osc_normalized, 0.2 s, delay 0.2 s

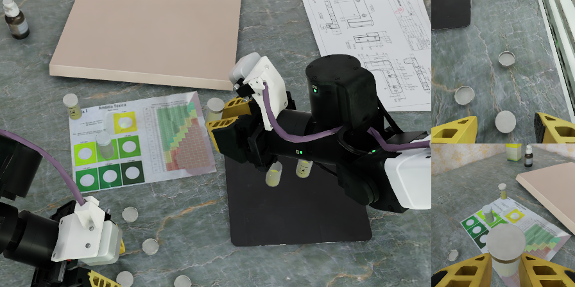R 301 -8 135, 42 83 -37, 87 -49 -10, 19. L 136 124 51, -4 -76 -65, -100 6 -2, 43. Camera -112 2 711, 55 -1 -83, 0 -100 1

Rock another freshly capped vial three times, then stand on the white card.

[0.082, 0.096, -0.031, -0.024, -0.006, -0.004, 1.00, -0.001, 0.000, -0.017, -0.042, 0.013, 0.001, 0.08]
